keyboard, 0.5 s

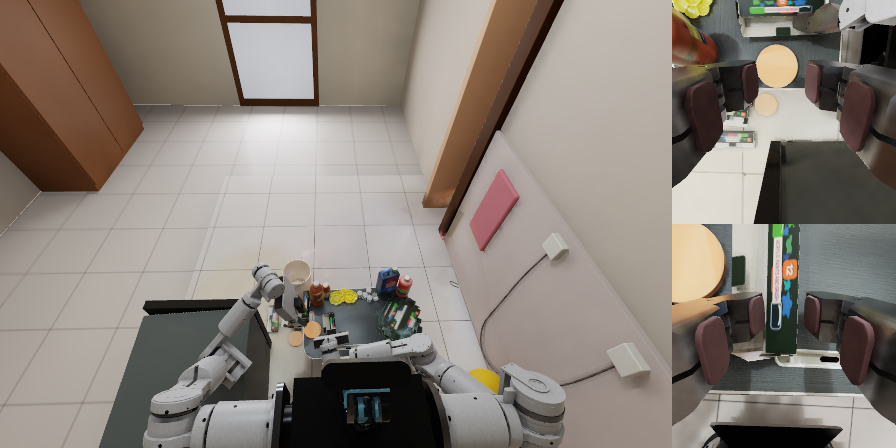R 20 1515 549, 6 91 42, 99 -12 10, 50. L -133 1352 573, 28 96 2, 6 1 -100, 57. Camera 1549, 1 76 65, 100 -2 0

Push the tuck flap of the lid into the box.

R> a4 f1 s2 x6 L> x1
